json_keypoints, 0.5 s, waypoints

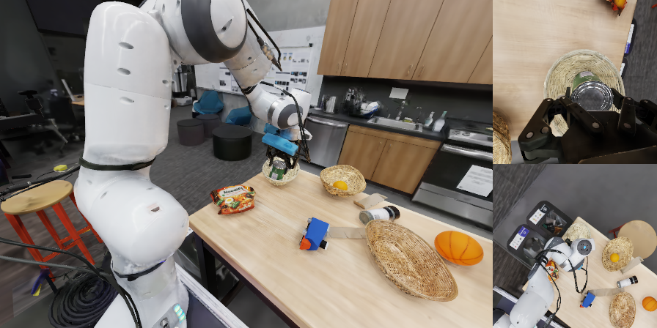R 588 -39 63, -1 16 -99, 8 98 16, 76. Camera -98 -311 473, 74 48 -47, 55 -83 2
{"arm": {"points": [589.1, -58.3, 181.2, 584.0, -86.2, 55.1, 591.9, 8.3, 70.4]}}

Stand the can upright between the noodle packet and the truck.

{"arm": {"points": [586.1, -61.1, 179.0, 585.3, -63.4, 56.7, 588.9, -16.7, 65.1]}}
